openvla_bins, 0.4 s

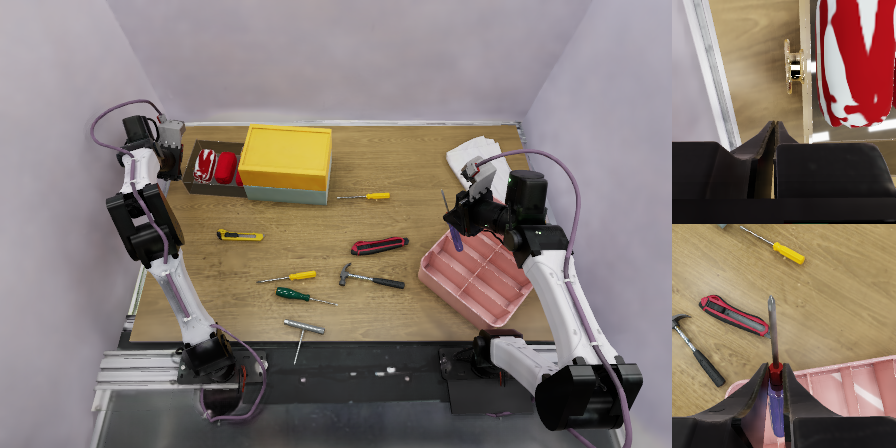R 258 -23 881, -54 -32 78, 80 -50 35, 12. L -453 -144 1125, 5 -12 99, 99 15 -3, 0. Camera 961, 0 -50 -87

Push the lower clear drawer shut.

137 135 134 134 123 127 0 127 128 127 128 128 128 0
